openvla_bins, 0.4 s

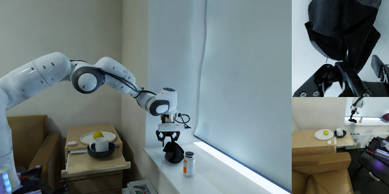R 127 281 1148, 2 94 35, -100 0 4, 42. Camera 553, 0 -99 -13

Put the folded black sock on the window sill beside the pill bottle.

129 102 115 128 127 128 127
